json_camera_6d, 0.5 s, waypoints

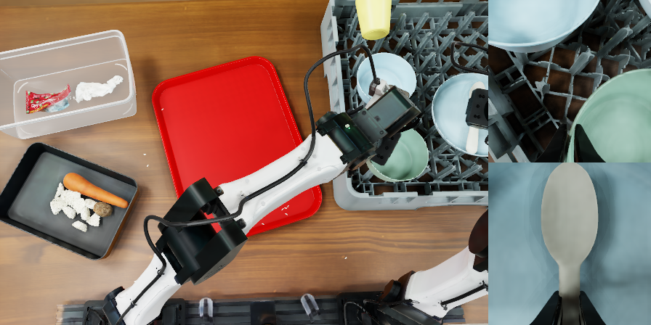R 471 -92 831, 9 1 100, 97 24 -9, 13. L 254 -56 806, 44 -13 89, 81 48 -33, 7. Camera 891, -1 -30 -95
{"right": {"position": [0.471, -0.092, 0.831], "rotation": [0.239, -0.971, -0.014, 0.967, 0.240, -0.085], "gripper": 0.013}, "left": {"position": [0.254, -0.056, 0.806], "rotation": [0.380, -0.869, -0.317, 0.814, 0.477, -0.331], "gripper": 0.007}}

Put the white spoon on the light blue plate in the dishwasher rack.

{"right": {"position": [0.474, -0.097, 0.829], "rotation": [0.248, -0.968, -0.030, 0.965, 0.250, -0.085], "gripper": 0.000}, "left": {"position": [0.254, -0.063, 0.805], "rotation": [0.374, -0.871, -0.319, 0.817, 0.472, -0.332], "gripper": 0.000}}
